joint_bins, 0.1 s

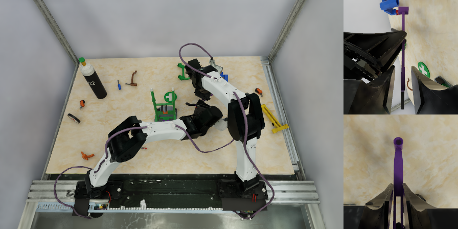R joints 26 117 98 -55 30 53, 420 -176 95, 41 -35 -84, -55 -83 7, 15. L joints -65 129 95 -2 -40 68, 363 -147 116, 84 -29 -46, -42 19 -89, 27. Camera -158 -46 946, 49 4 -87, 1 -100 -4

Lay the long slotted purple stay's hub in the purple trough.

128 128 128 128 128 128 0 128 128 128 128 128 128 0
